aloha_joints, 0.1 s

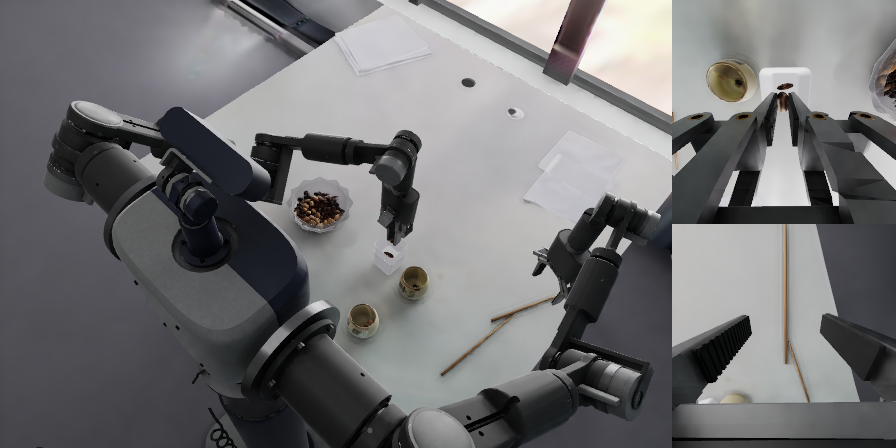R joints -32 73 61 -53 35 103 36, 628 -340 88, 0 1 -100, -41 -91 -1, 74. L joints -137 -110 154 -74 -36 109 108, 462 3 127, 1 -1 -100, 4 100 -1, 13. Camera -158 -403 1240, 41 40 -82, 70 -71 0
[-2.392, -1.921, 2.690, -1.297, -0.630, 1.902, 1.887, 0.17, -0.552, 1.274, 1.061, -0.930, 0.607, 1.804, 0.635, 0.98]

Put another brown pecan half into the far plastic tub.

[-2.337, -1.904, 2.727, -1.261, -0.594, 1.833, 1.901, 0.15, -0.552, 1.274, 1.061, -0.930, 0.607, 1.804, 0.635, 1.00]
